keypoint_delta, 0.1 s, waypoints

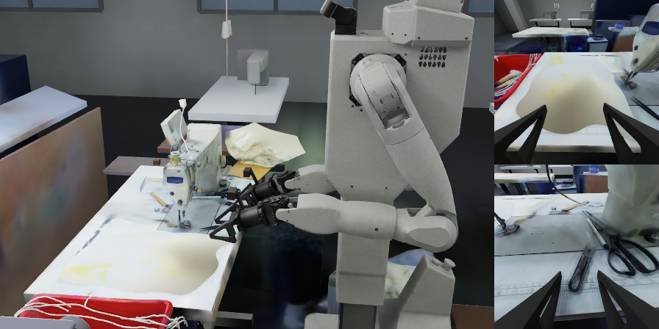R -35 845 1917, -87 45 19, 21 0 98, 57. L -93 752 1508, -92 36 13, 14 0 99, 89. Camera 869, 0 34 94, 100 0 0

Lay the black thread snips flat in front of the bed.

R490503504499499493499498502 L499500498
